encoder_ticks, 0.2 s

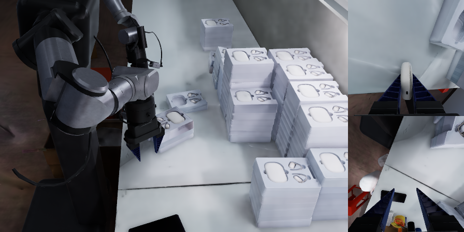R joints -45 -83 62 -138 -62 75 -139, 231 -269 152, 1 1 -100, 86 51 1, 63. L joints -14 79 -58 -112 65 28 25, 210 269 22, 16 -33 -93, 44 -82 36, 24. Camera 266 -1056 935, 5 78 -62, 100 -7 0
1534,1105,2749,477,1346,2901,463,63,1893,2950,1390,777,2785,2371,2334,24

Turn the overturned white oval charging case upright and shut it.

1534,1105,2749,477,1346,2901,463,63,1901,2957,1384,788,2801,2345,2351,0
